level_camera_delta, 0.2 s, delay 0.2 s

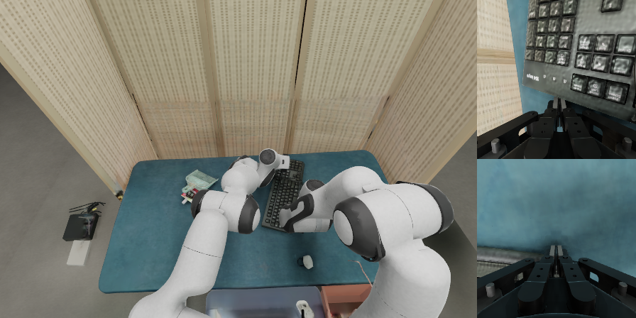R 235 1048 508, -5 100 1, -19 0 -98, 1. L 165 1052 876, 21 82 53, -11 56 -82, 1. Camera 1077, -2 75 66, 100 3 0

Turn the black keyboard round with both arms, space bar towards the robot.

R488502504499505500499 L506501501498505500499
